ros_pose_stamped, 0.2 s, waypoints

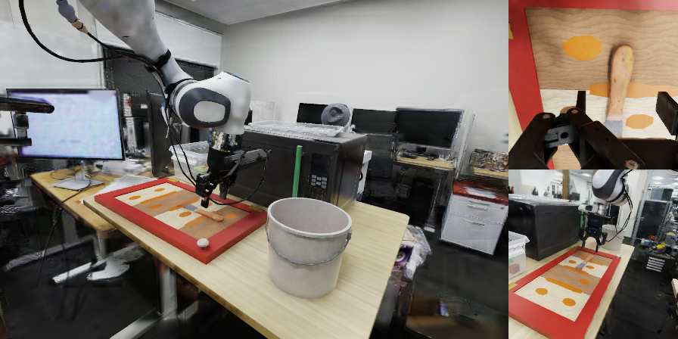R 563 -107 68, 2 21 -98, -100 2 -1, 70. Camera 74 -554 354, 81 52 -27, 55 -83 5
pose: {position: {x: 0.5625, y: -0.1075, z: 0.0681}, orientation: {x: -0.698, y: 0.708, z: 0.071, w: 0.081}}
gripper: {position: 0.0695}

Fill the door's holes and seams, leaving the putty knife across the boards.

pose: {position: {x: 0.5586, y: -0.1051, z: 0.1362}, orientation: {x: -0.695, y: 0.710, z: 0.081, w: 0.080}}
gripper: {position: 0.0876}
